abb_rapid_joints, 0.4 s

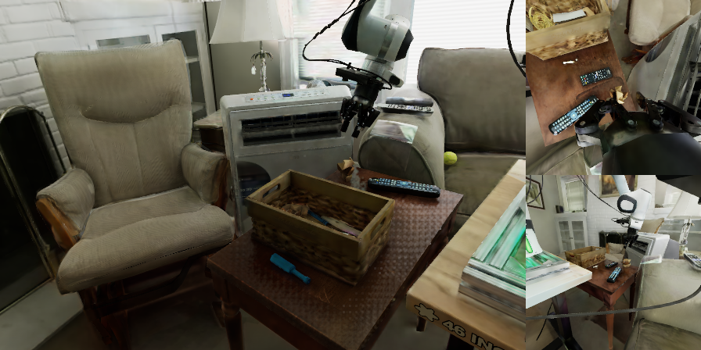R joints -27 36 2 -114 40 143 44, 557 -190 167, 16 38 -91, 97 -23 8, 46. Camera -13 674 531, 68 -58 -44, -67 -74 -7
MoveAbsJ [-26.7,36.2,1.7,-113.8,40.1,142.9,43.8], vmax, fine, tool0;
g_MoveTo 45.8;

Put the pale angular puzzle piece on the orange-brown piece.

Stop;
